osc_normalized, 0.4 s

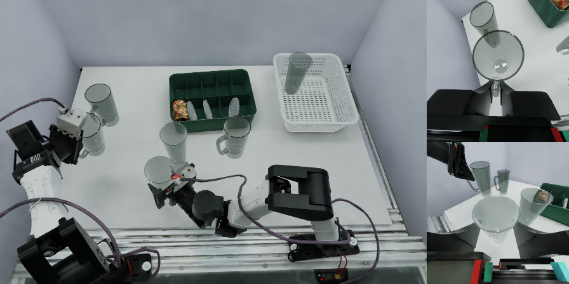R 213 150 143, 79 61 5, 61 -79 -5, 79. L 331 387 178, 80 -23 -55, -41 -88 -23, 13. Camera -181 50 928, 53 -7 -84, -12 -99 1

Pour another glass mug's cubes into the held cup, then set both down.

[0.000, -0.003, -0.028, -0.011, 0.004, 0.007, -0.73, 0.004, 0.085, -0.102, -0.021, 0.060, 0.075, 1.00]
